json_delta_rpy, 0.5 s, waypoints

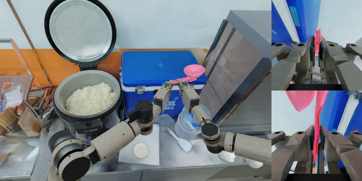R 578 -104 446, 97 3 -23, -22 -15 -96, 10. L 573 -63 443, 83 -54 -14, 23 9 97, 8. Camera 52 180 988, 66 -8 -75, -8 -100 4

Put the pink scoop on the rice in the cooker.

{"right": {"position": {"x": 0.1, "y": 0.1, "z": 0.5}, "rotation": {"roll": 0.0, "pitch": -0.1, "yaw": 0.0}, "grip": 0.98}, "left": {"rotation": {"roll": 0.1, "pitch": 0.0, "yaw": 0.0}, "grip": 0.00}}
